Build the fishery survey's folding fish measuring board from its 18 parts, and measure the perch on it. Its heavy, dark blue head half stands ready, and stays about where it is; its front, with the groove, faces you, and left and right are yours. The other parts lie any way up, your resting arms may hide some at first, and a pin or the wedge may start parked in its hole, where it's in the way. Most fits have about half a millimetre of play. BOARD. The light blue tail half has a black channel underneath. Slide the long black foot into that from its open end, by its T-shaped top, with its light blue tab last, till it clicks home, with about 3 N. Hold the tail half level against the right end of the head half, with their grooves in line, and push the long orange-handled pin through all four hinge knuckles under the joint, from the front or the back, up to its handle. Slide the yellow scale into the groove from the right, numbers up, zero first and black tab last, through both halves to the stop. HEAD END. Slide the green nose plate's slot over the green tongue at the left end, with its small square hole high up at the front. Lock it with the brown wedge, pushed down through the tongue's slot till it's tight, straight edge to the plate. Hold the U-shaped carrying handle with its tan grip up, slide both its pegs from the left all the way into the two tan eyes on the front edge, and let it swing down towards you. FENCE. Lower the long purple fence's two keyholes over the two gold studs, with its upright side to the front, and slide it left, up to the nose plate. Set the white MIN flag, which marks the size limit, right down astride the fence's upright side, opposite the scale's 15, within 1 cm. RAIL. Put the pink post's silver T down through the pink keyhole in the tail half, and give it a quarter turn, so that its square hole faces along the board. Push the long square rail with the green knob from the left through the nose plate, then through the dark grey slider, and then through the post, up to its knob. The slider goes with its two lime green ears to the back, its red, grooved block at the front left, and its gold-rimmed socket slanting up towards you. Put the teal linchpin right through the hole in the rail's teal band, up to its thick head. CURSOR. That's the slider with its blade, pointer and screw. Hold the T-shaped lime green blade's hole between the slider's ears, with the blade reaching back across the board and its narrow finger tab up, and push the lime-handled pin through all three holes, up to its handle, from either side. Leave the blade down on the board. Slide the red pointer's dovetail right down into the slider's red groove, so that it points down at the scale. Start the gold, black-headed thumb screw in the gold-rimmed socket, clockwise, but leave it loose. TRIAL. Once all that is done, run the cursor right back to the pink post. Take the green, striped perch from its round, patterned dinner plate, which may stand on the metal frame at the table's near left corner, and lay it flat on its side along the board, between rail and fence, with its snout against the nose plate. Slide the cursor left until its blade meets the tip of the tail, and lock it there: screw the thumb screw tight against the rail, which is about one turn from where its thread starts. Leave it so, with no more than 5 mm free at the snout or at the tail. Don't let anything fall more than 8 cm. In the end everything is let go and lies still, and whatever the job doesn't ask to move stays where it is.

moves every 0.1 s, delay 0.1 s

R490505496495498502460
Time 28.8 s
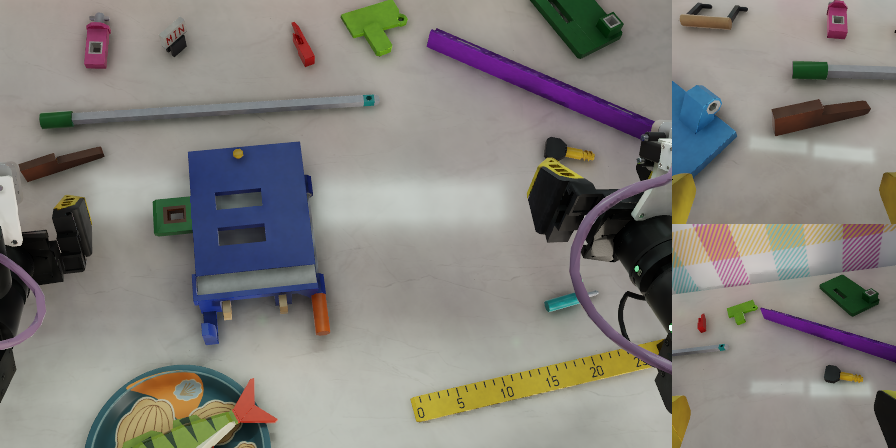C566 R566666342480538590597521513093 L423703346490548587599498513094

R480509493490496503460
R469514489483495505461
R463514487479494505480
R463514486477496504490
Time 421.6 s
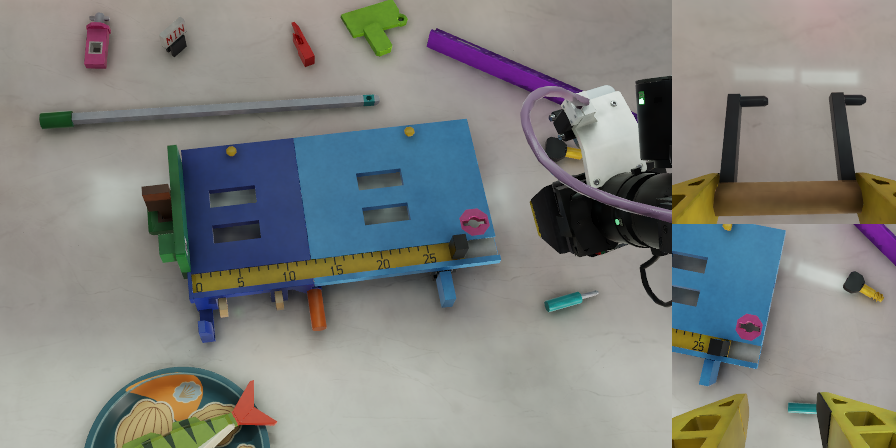C566 R559671334482587546594501535034 L396696393508584554599490501065

L545453454489502491490
L544452454490501492490
L543460452490501492490
L542471448488500493490
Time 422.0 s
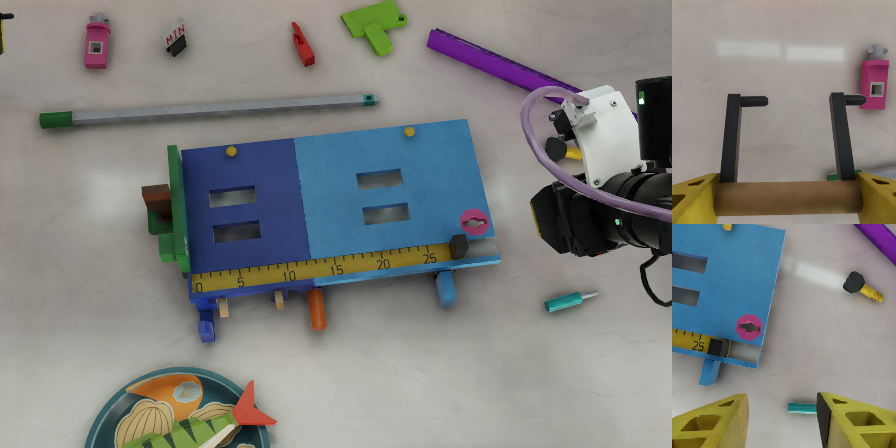C566 R559671334482587546594501535034 L407687385513588546599485500065

L542478445486500493490
L531483456488500494490
L530481457489500495490
L530481454489499496490
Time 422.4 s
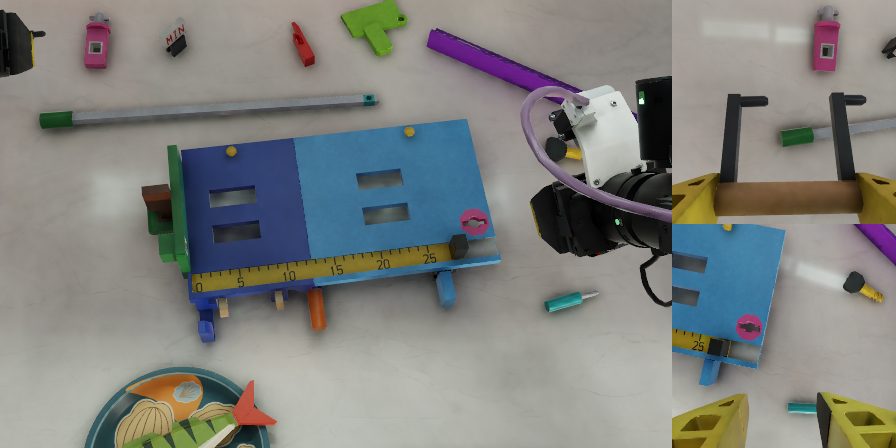C566 R559671334482587546594501535034 L417683376517591539598481501065

L536479447488500496490
L539477445488500496490
L538477445488499497490
L535480444487498498490
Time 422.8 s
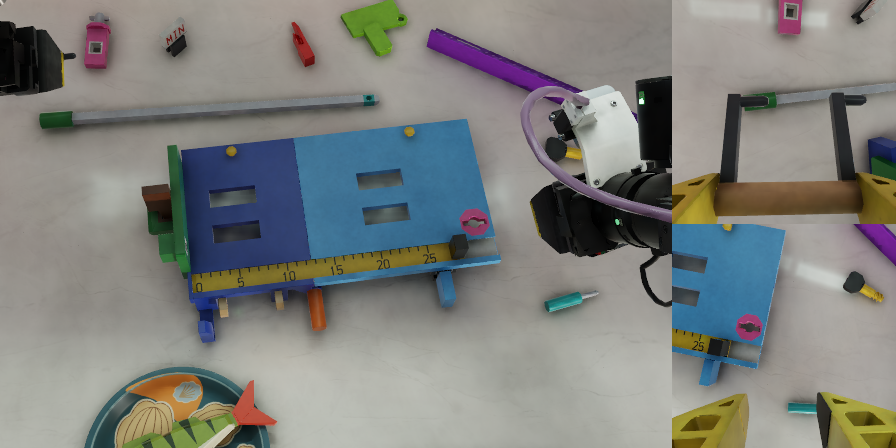C566 R559671334482587546594501535034 L428680367521592532598478501065

L523485454489498499490
L521487453488498500490
L522488450488498500490
L527487444487498501490
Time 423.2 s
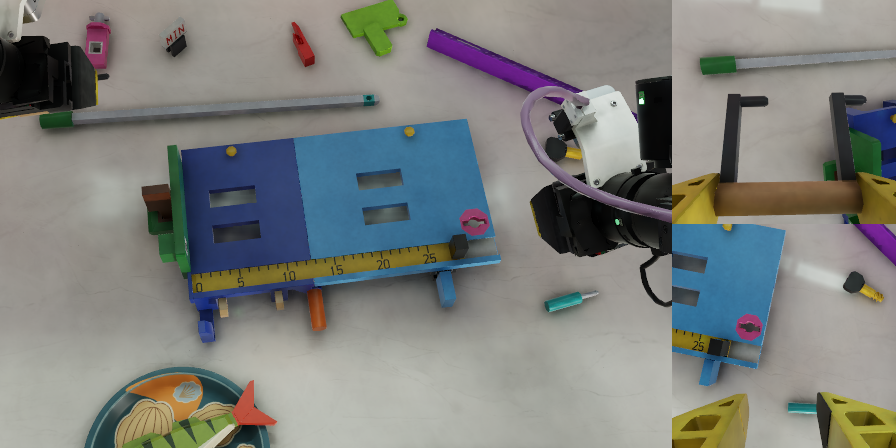C566 R559671334482587546594501535034 L437678360522594526597476503065

L532486441487499501490
L531485441487498502490
L527488442486497502490
L525491442485496503490
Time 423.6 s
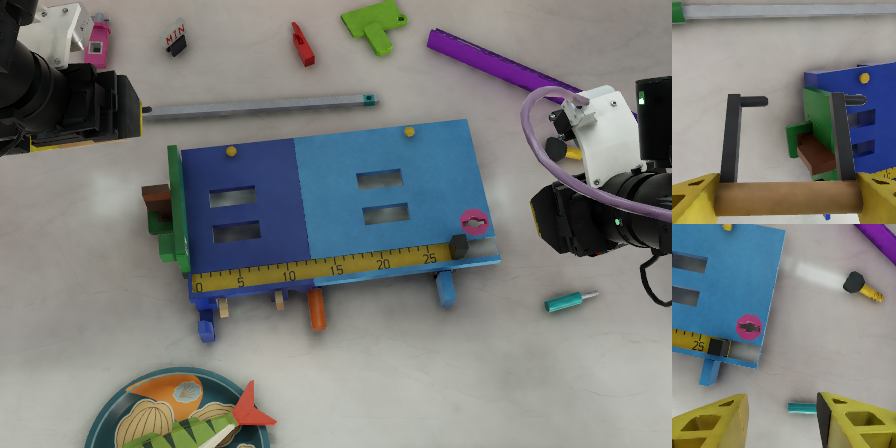C566 R559671334482587546594501535034 L449676350524595519597475503065

L523493441485496504490
L523493440485497504490
L512492451488497504490
L510493452488496505490
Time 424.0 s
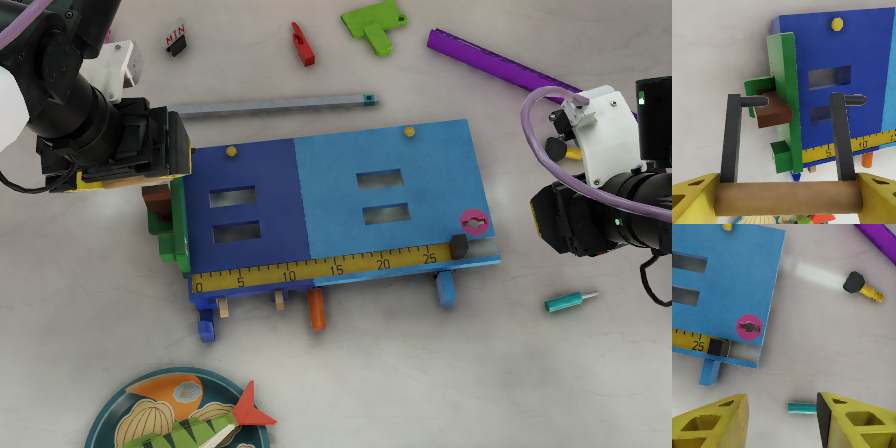C566 R559671334482587546594501535034 L461676339523597510597477505065

L511495450487496506490
L517497444485497507490
L520500440484498507490
L517503441483497508490
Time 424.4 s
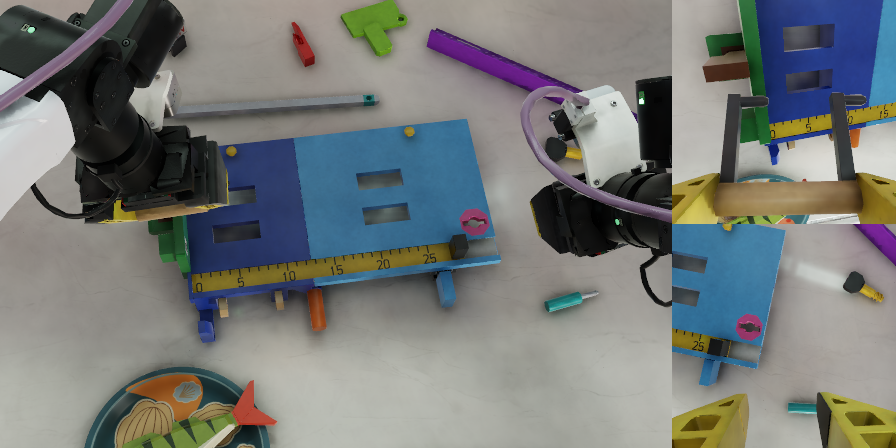C566 R559671334482587546594501535034 L470677331521598503597479508065

L511505446483496509490
L507511451482496511490
L503517455482496513490
L499521460481496514490
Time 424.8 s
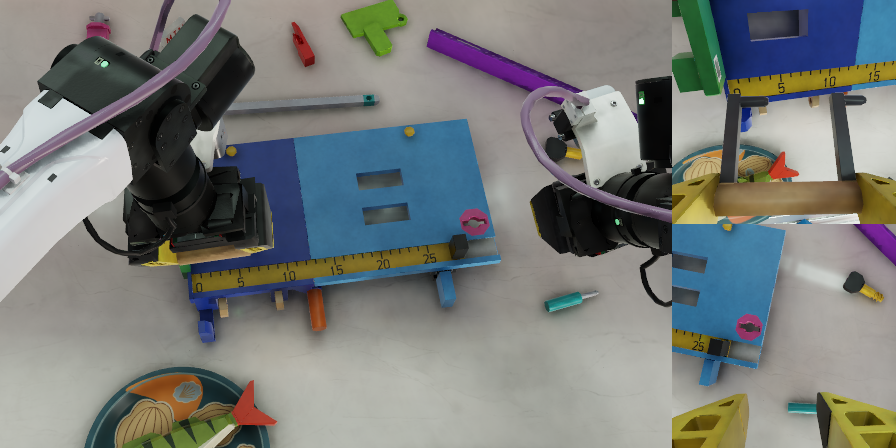C566 R559671334482587546594501535034 L479678322518598495598482510065

L494523466483497513490
L489520472485497512490
L486516475487498511490
L486514476488499510490
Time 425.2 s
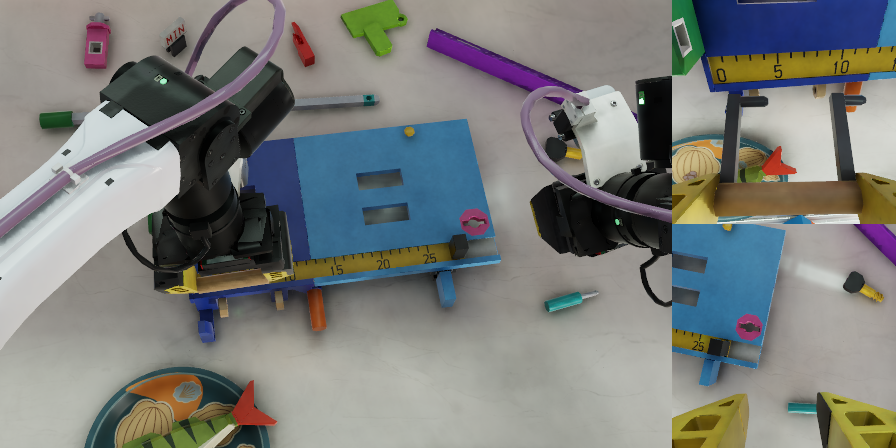C566 R559671334482587546594501535034 L482685318513598487599489513065

L486512476489499510490
L486510477490500509490
L487510478492500508490
L487511479492500507490
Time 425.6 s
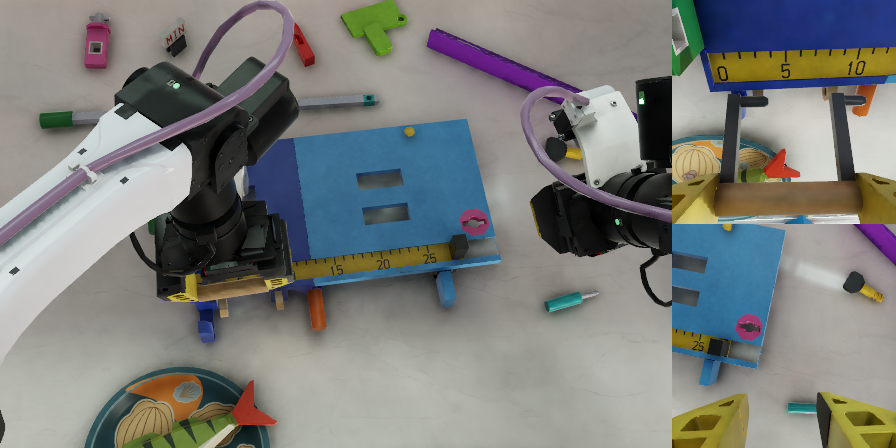C566 R559671334482587546594501535034 L482688317510598483599492514065

L488512481493500507490
L489508483494500506490
L490505484494500506490
L489503484494500506490
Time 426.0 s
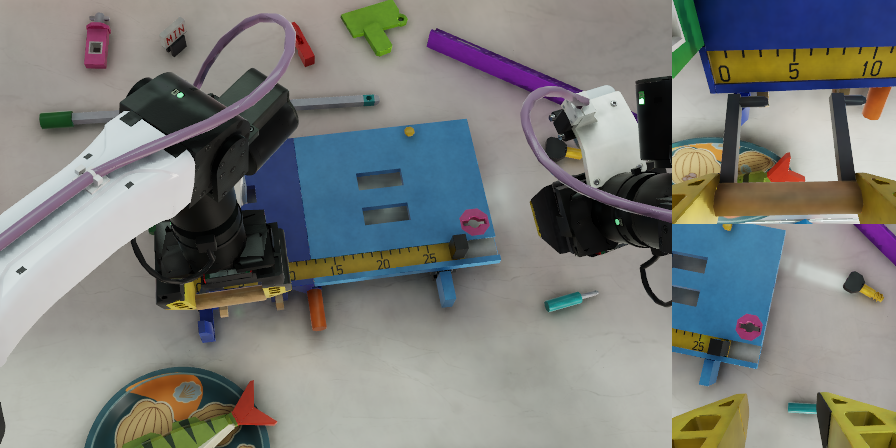C566 R559671334482587546594501535034 L481691316510598482599493515065

L489502483494500506490
L489502483494500506490
L489502483493500506490
L489501484494500506490
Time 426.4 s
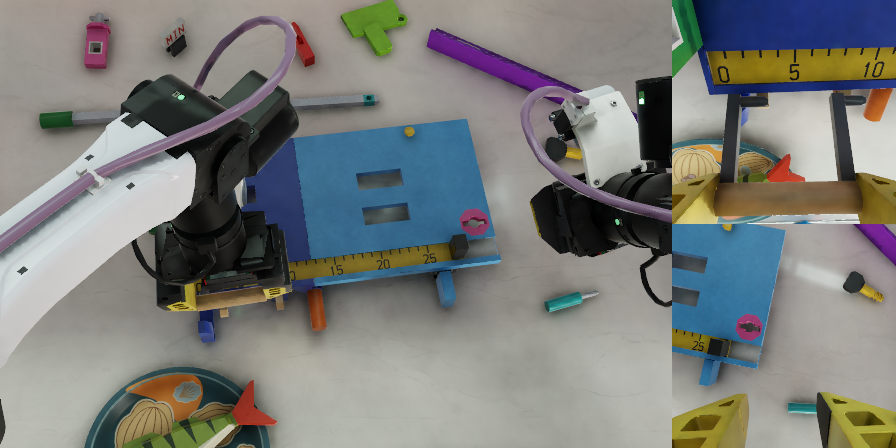C566 R559671334482587546594501535034 L481691315509598482599493515065

L490499486495501505490
L491499488495500505490
L493498491496500503490
L495498495
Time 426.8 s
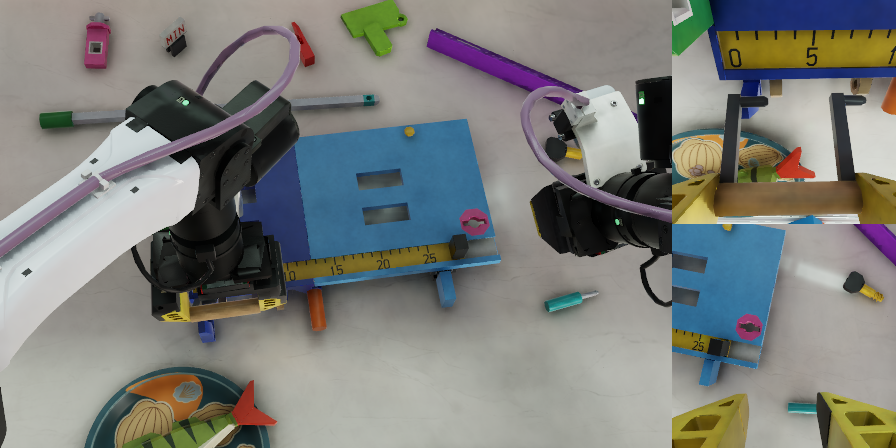C566 R559671334482587546594501535034 L479692313506597478599497515065

L498498498
hold
hold
hold
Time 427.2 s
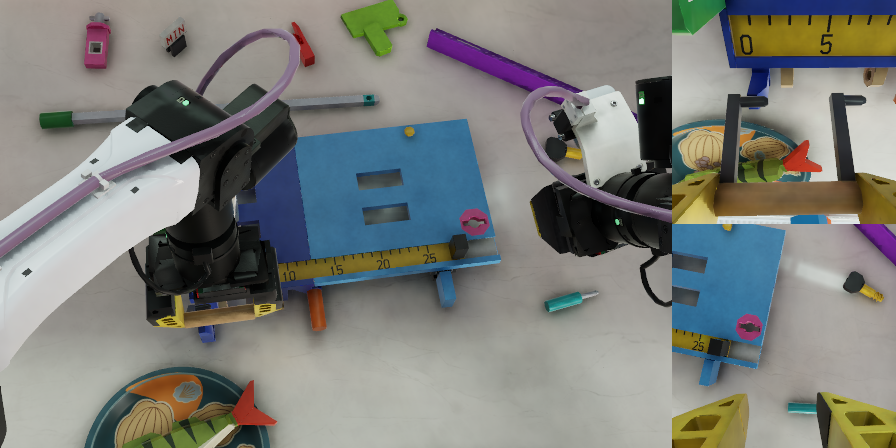C566 R559671334482587546594501535034 L478691311504597476599499515065

L501499502
hold
L501499502
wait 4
L500504502501500500490
L500509502
L500509502
L500512502
L501513503502500500490
L502515504
